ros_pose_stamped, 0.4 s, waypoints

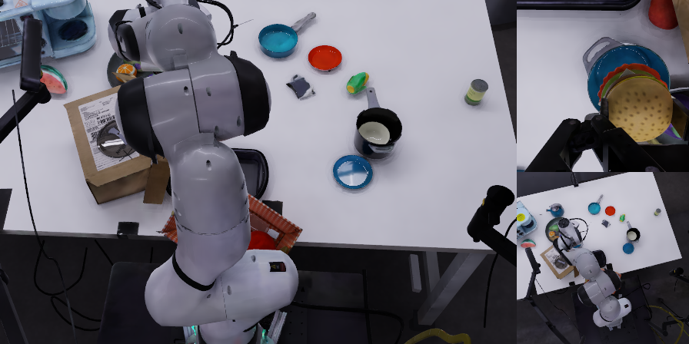R 584 156 158, 0 0 -100, 1 100 0, 62. Camera -352 -80 1293, 52 3 -86, 5 -100 0
pose: {position: {x: 0.5838, y: 0.1556, z: 0.1583}, orientation: {x: 0.005, y: 1.000, z: 0.001, w: 0.000}}
gripper: {position: 0.0615}

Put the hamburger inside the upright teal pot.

pose: {position: {x: 0.5847, y: 0.1537, z: 0.1049}, orientation: {x: 0.004, y: 1.000, z: 0.002, w: 0.002}}
gripper: {position: 0.0208}
